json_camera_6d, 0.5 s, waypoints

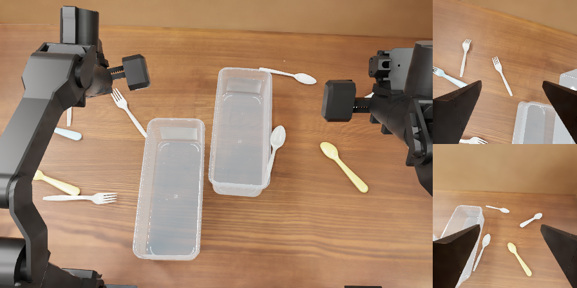R 260 -95 604, 0 -42 91, 100 0 0, 86. L -222 -126 728, -3 -12 99, 98 -21 0, 86. Camera 808, 1 -44 -90
{"right": {"position": [0.260, -0.095, 0.604], "rotation": [-0.001, -0.907, -0.422, 1.000, 0.000, -0.002], "gripper": 0.086}, "left": {"position": [-0.222, -0.126, 0.728], "rotation": [-0.211, -0.970, -0.125, 0.977, -0.213, -0.001], "gripper": 0.086}}

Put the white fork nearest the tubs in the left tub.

{"right": {"position": [0.260, -0.095, 0.604], "rotation": [-0.001, -0.906, -0.422, 1.000, 0.000, -0.002], "gripper": 0.086}, "left": {"position": [-0.227, -0.099, 0.893], "rotation": [-0.547, -0.830, 0.111, 0.825, -0.512, 0.240], "gripper": 0.086}}
